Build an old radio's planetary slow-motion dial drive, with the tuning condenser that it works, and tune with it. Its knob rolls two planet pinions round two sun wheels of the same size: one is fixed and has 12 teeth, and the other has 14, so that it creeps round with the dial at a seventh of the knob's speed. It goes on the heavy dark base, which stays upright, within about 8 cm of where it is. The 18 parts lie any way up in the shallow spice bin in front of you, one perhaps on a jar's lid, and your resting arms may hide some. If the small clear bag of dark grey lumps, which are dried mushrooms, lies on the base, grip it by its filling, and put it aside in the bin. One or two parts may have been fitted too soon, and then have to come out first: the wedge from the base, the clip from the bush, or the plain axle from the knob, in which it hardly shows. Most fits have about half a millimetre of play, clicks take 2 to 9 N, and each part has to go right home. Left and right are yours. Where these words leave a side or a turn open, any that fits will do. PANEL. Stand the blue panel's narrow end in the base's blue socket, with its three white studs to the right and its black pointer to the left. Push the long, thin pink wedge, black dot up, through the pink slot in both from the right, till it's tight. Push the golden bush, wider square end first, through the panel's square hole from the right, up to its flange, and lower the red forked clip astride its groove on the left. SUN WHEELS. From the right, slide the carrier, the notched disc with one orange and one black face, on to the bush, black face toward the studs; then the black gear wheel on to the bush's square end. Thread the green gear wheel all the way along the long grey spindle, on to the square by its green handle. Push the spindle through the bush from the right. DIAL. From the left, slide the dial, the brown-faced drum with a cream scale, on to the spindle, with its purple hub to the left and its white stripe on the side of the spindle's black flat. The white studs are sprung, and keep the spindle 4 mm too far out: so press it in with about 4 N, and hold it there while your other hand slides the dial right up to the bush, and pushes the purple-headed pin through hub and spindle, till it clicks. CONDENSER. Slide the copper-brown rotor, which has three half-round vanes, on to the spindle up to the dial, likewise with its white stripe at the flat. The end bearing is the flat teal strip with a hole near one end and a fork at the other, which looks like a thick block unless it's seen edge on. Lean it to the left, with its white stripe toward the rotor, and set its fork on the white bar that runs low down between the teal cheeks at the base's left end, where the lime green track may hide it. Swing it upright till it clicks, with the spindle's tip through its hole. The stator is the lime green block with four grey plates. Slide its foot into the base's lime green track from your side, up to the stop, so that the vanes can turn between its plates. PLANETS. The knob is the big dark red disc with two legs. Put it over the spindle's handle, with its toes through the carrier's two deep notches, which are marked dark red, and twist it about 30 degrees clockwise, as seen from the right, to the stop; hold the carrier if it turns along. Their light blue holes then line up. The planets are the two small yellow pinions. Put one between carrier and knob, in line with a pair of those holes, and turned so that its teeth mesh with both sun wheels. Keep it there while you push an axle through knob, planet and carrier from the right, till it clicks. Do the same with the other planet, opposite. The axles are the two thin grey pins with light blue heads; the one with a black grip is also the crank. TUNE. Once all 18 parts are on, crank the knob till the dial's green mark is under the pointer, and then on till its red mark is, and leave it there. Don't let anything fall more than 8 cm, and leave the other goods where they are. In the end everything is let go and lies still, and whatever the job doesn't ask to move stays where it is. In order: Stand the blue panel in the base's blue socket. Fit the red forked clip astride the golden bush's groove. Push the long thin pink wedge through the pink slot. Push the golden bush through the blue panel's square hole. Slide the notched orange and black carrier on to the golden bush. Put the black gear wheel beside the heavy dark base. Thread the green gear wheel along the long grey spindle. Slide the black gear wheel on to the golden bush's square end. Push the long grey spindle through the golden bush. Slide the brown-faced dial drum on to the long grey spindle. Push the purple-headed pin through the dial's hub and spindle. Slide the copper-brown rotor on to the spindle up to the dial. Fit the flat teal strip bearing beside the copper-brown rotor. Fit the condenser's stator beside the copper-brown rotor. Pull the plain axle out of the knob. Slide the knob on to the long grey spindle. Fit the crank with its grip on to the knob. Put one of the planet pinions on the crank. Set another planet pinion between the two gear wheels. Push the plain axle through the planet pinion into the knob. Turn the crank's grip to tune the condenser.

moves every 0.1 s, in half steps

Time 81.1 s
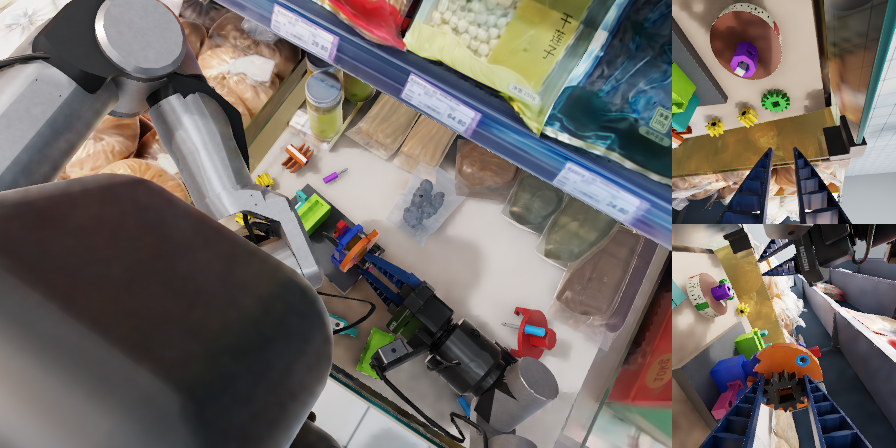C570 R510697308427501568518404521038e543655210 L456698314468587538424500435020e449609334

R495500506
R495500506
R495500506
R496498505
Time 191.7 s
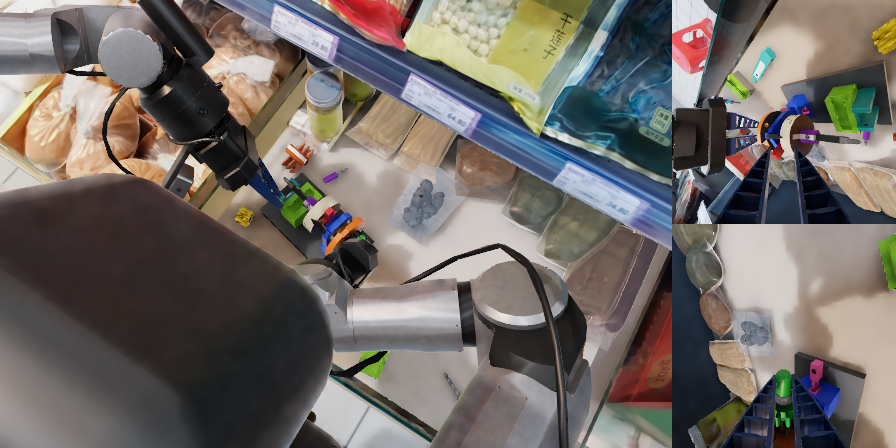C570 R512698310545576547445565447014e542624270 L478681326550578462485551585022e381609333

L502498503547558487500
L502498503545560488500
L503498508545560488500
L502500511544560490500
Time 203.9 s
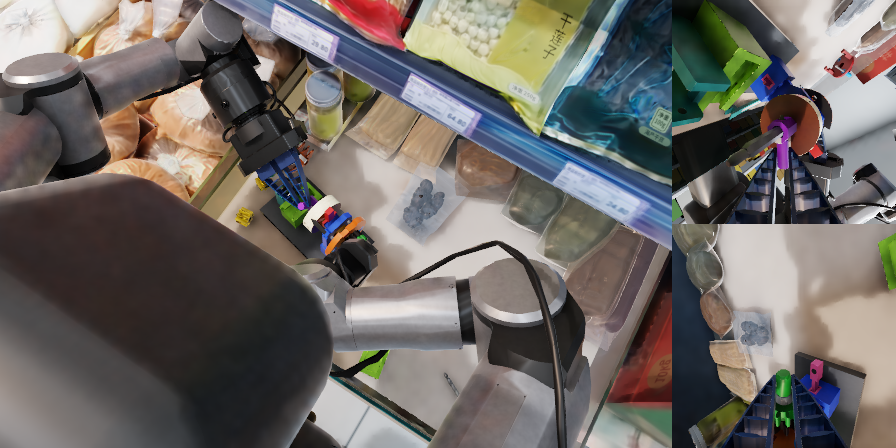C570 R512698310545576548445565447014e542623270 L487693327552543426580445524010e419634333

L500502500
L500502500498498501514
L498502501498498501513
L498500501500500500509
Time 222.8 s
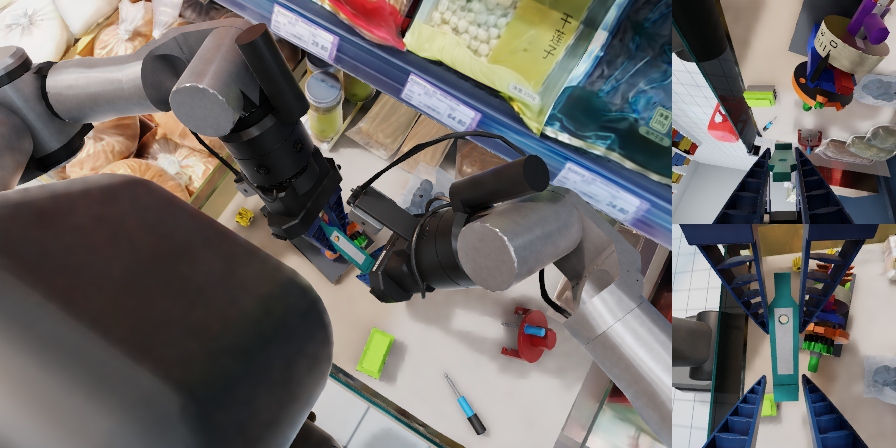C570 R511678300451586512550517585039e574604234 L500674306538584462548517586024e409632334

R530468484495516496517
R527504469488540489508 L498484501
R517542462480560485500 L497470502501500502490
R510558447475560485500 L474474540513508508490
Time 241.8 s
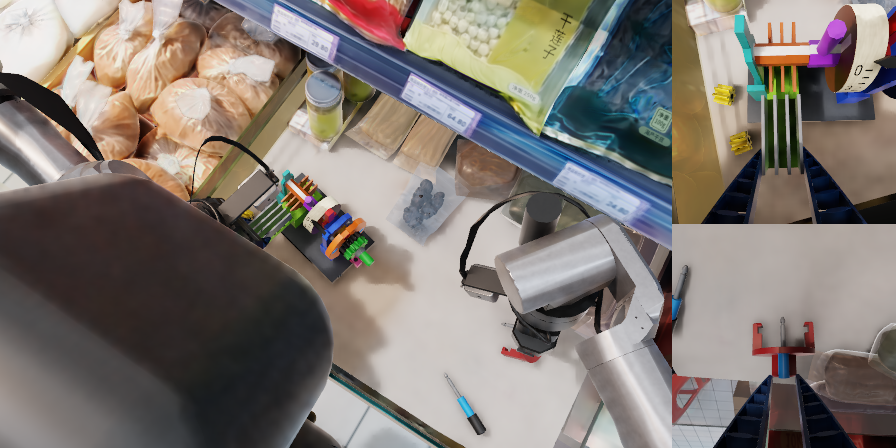C570 R576700282522597491540500592023e572619227 L468704321535586536571500429036e392625333

hold
R500506500 L504500502498500501490
R502512499 L505500504
R503516498 L507496507498502501490
R501514497497500499500 L506498505
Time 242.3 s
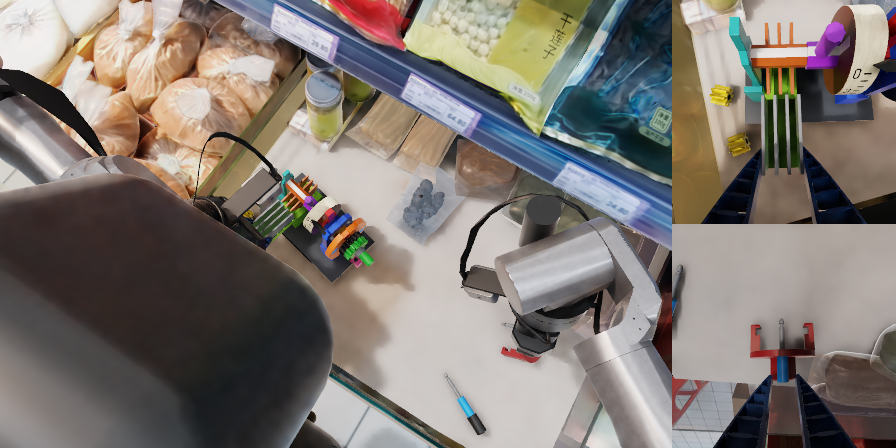C570 R577702282522597491540499592023e572619227 L469704322535587534570500429036e393624334

R501512497e501492509 L506498508
R502510499e503488508 L503498505
R507508500 L505498504
R506508498 L505498504
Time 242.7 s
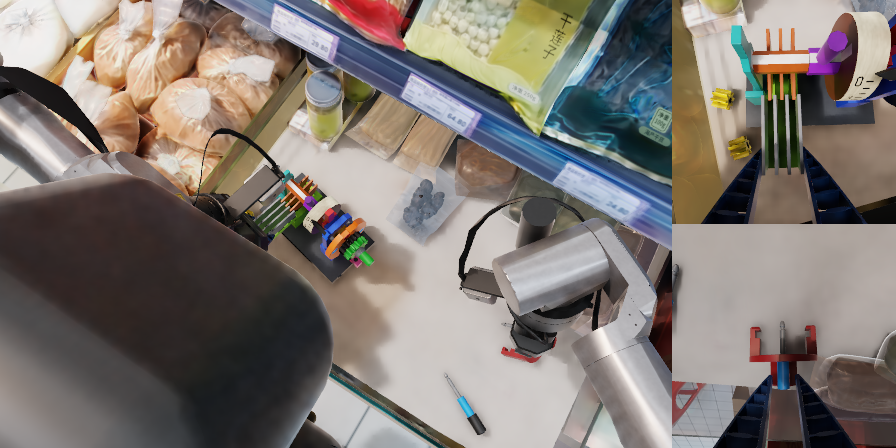C570 R577704282522597490540500592023e572619228 L469704322535587534570500429036e393624334

R503510498 L505498504
R502512496 L505500504
R501512497 L506500505
R502510499 L507500507
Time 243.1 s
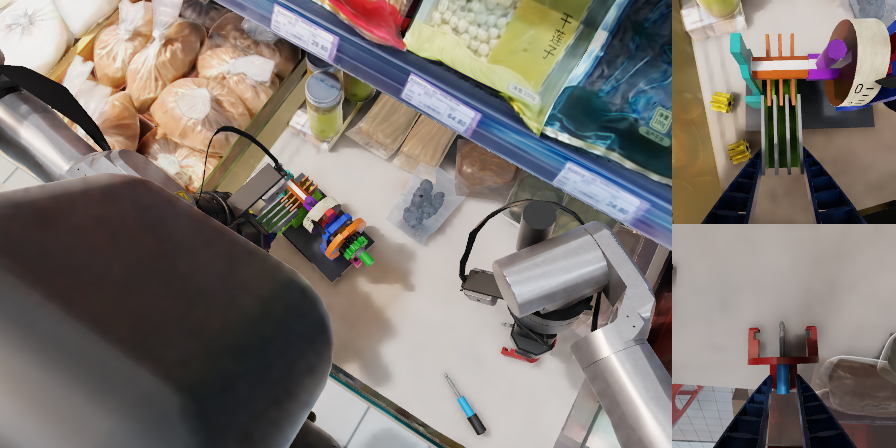C570 R578706282522597490540500592023e572619228 L470704323535587534570500429036e394624335

R502508499 L503498505
R501504497 L503498505
Re503488505 L506500505
Re503488505 L505500507
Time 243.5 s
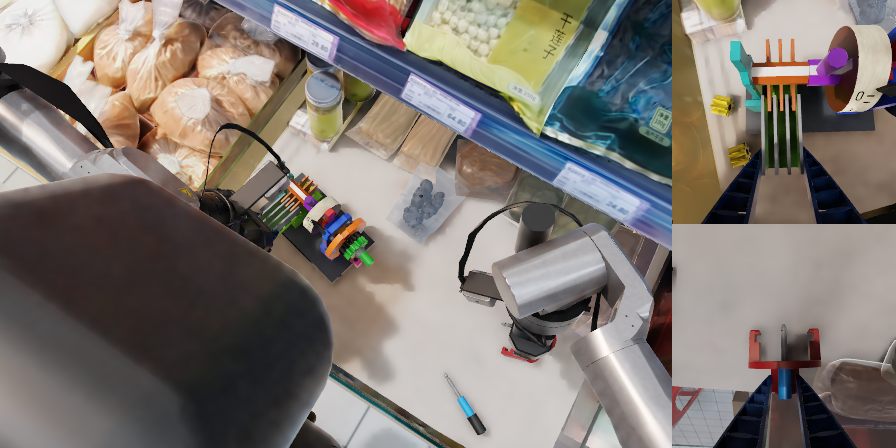C570 R577706282522597490540500592023e572619228 L471704324535587534570500429036e394624335

R503498501501500497478 L502498503
R501500502499500498478
R497502499500500500490
R500502500500500500490
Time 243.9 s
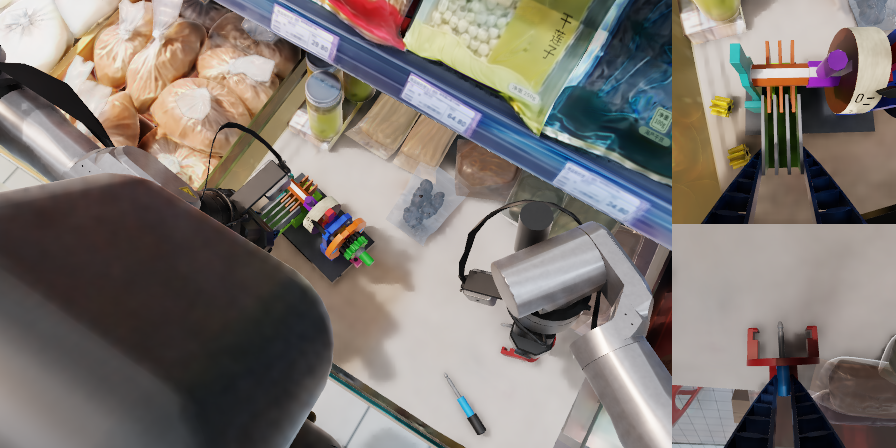C570 R578706282523597490540500592011e572618228 L471704324535587534570500429036e395624335

R499502498500500500490
hold
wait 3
R505496497 L507500507
R511490495 L515500514
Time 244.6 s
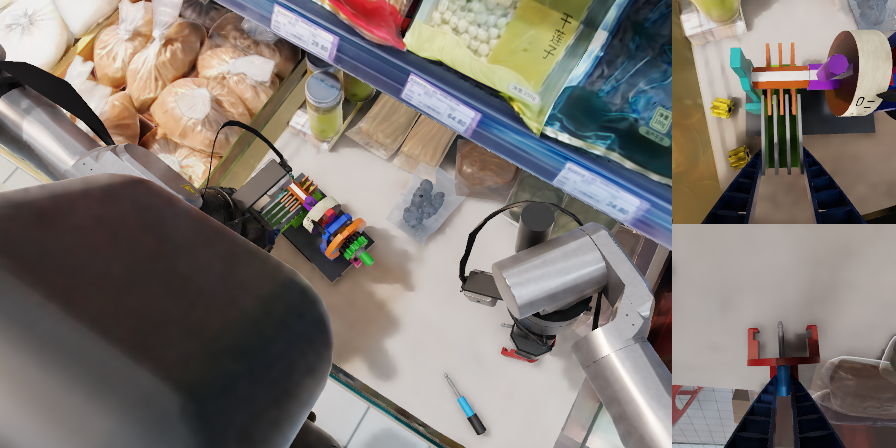C570 R578706281523597490540500591011e572618228 L472704325535587534570500429036e395623335

R520480494 L522500521
R524474493 L523500523
R527472494 L524500525
R527472494 L524500525
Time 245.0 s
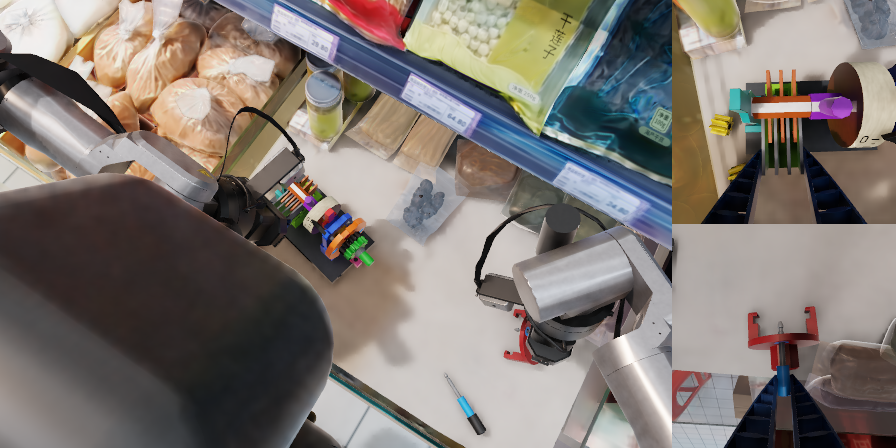C570 R582702279522597490540501592011e573615226 L476704329535588534570500429036e398622336

R525472495 L522500521
R524474496 L518500519501500502490
R514484500 L513500513
R507492503e504482502 L510500510
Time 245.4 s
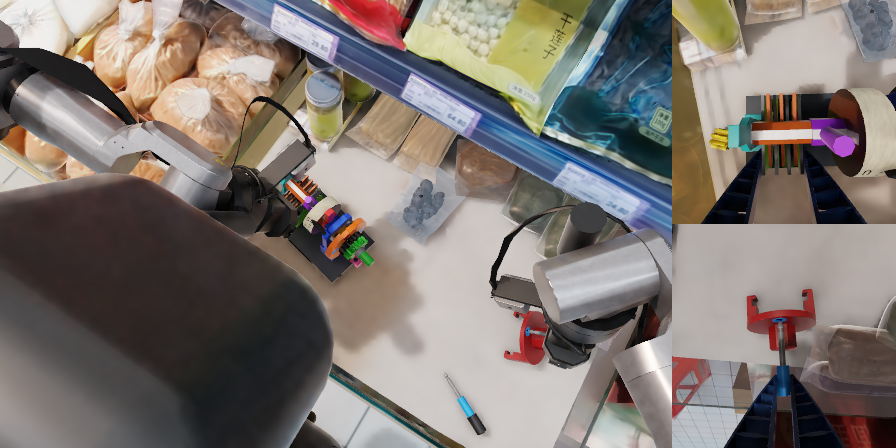C570 R586698278522597490540500592011e574612224 L480704333534588534570500428036e400622337

R502496503e503486505 L505500507
R507494503 L503500505
R504496502 L502500503
R503498501 L502500503
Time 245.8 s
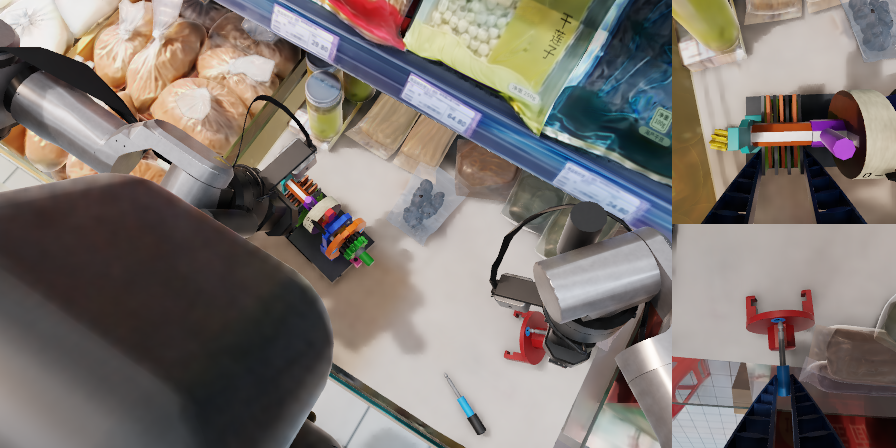C570 R586698278523597490540500592011e575610224 L480704333534588534570500428036e401622337

L503500505
L503500505
L502500503
L502500503
L503500505
L503500505
L502500503
L502500503
L502500503
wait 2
L501500502500500500514
L501500502500500500507
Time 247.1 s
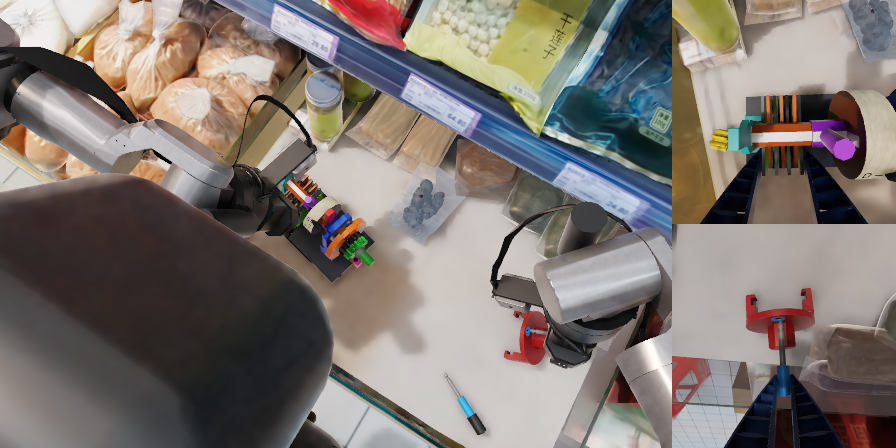C570 R586698278523597490540500592011e575610224 L480704333534588534570501428040e401622337

L501500502500500500505
hold
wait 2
R501490497
R501482494
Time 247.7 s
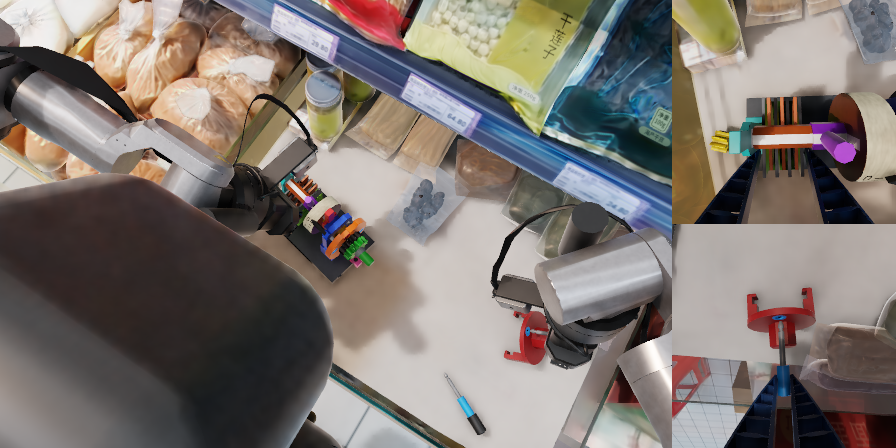C570 R586697278523597490540500592011e575610224 L480704333534588534570500428043e401622338

R473494499512518511490
R442510503525534522490
R423528504530544530490 L498494497
R412540506534550532490 L494486495
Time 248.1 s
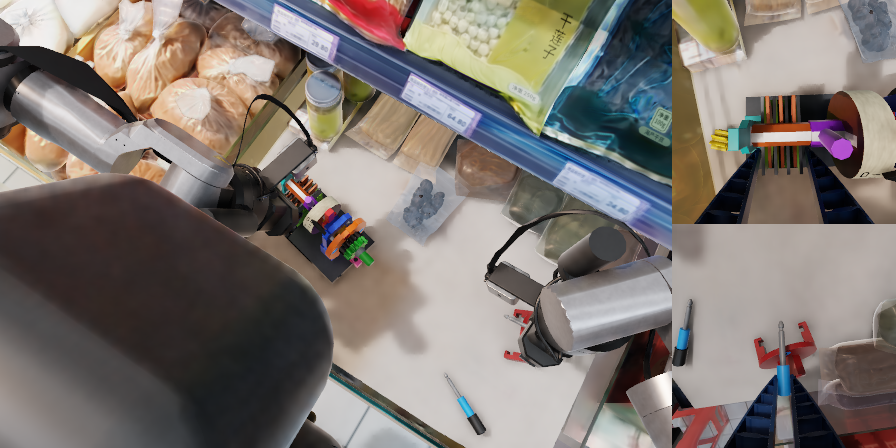C570 R574700280505600506565492576011e575609215 L480703332534588533570500428043e401621338

R411544505534550532490 L488468489
R409546501534548535490 L483452482
R409546501534548535490 L500442464496498501500
R410548499533550534490 L516440448491498504500
